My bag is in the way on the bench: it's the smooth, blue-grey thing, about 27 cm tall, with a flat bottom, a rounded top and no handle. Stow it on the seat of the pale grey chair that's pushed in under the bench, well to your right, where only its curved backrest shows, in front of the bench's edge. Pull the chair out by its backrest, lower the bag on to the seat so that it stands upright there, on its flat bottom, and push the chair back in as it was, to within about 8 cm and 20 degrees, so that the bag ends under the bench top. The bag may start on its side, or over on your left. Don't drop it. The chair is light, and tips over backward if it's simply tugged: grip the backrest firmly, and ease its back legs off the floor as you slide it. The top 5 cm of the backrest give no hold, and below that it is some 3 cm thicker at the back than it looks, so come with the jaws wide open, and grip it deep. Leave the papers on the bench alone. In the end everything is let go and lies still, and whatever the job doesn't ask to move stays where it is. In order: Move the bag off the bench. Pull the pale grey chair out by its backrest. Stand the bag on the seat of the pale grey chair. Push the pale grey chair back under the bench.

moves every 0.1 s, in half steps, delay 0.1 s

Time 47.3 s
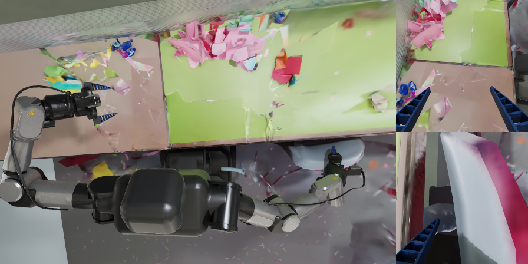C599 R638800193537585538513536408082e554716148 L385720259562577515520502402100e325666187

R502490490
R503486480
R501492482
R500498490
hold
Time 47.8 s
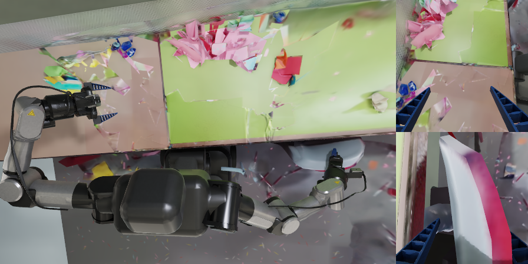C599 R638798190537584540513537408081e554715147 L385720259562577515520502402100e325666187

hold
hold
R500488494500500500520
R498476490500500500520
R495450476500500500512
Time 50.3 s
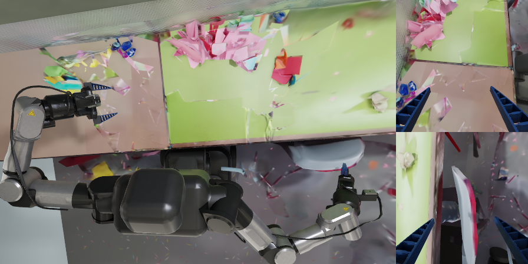C599 R634766177537584540513538408100e548698126 L385720259562577515520502402100e325666187

hold
hold
hold
hold
hold
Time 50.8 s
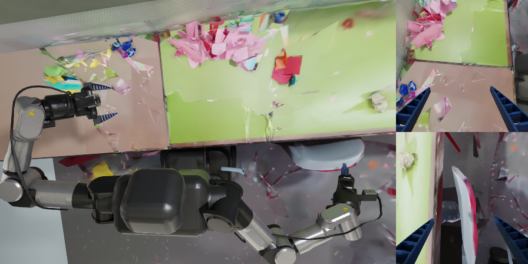C599 R634766177537584540513538408100e548698126 L385720259562577515520502402100e325666187

done
